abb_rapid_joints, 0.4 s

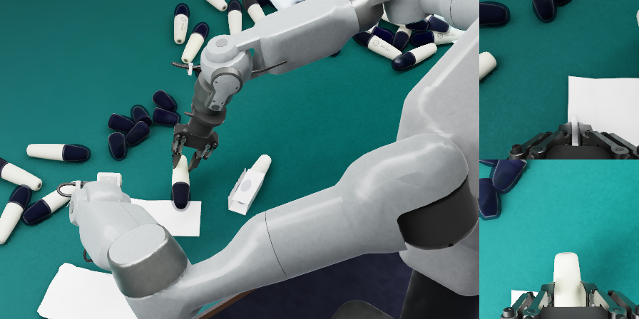R joints 4 68 -57 73 161 18 58, 580 17 65, 28 19 -94, -73 -59 -34, 30. L joints -2 -48 66 -64 -54 19 24, 597 169 18, 35 -48 -81, -81 -59 0, 9. Camera -189 830 1262, 42 -55 -73, -80 -60 0
T_ROB_R: MoveAbsJ [3.6,68.5,-57.3,73.2,160.7,17.5,57.6], vmax, fine, tool0;
T_ROB_R: g_MoveTo 29.7;
T_ROB_L: MoveAbsJ [-2.0,-48.3,66.0,-63.9,-54.3,19.2,24.2], vmax, fine, tool0;
T_ROB_L: g_MoveTo 8.6;

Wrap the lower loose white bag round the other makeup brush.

T_ROB_R: MoveAbsJ [-1.6,70.3,-50.9,70.4,155.2,16.5,59.1], vmax, fine, tool0;
T_ROB_R: g_MoveTo 0.0;
T_ROB_L: MoveAbsJ [-1.6,-48.5,66.0,-64.4,-54.5,19.3,23.5], vmax, fine, tool0;
T_ROB_L: g_MoveTo 0.0;
